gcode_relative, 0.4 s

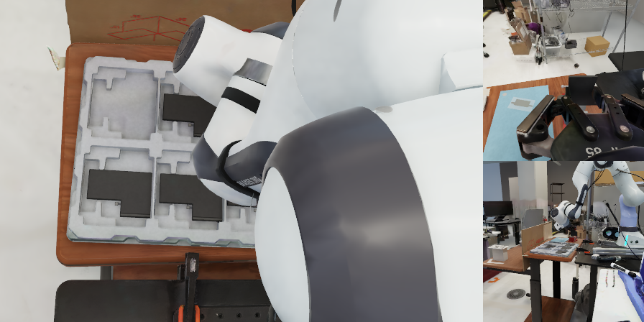R 449 -158 113, -22 -84 -49, -97 24 3, 43. Camera 148 200 851, 38 -19 -91, -9 -98 16

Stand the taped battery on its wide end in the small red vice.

G91 G1 X0.2 Y0.3 Z-0.1 A-0.1 B-0.2 C-0.2 S3.5
